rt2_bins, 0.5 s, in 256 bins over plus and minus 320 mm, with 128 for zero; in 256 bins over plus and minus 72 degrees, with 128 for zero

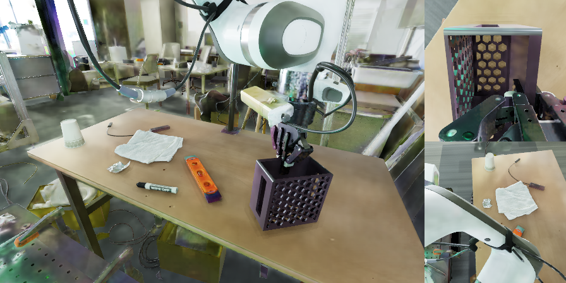R 504 -318 131, -2 0 -100, 74 67 -1, 12. Camera 65 -371 401, 78 43 -45, 50 -87 2

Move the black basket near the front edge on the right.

0 127 140 117 128 128 127 255
